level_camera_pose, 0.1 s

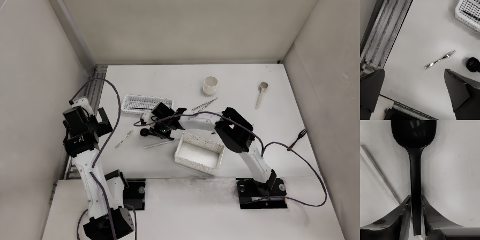R -96 927 431, -50 86 10, 22 2 97, 13. L -347 740 373, -31 67 68, 91 0 42, 92. Camera 951, 0 87 49, 100 0 0
R476732358450586510522502597013 L413685343469567568591500542092

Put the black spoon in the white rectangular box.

R474723359445583513523500597000
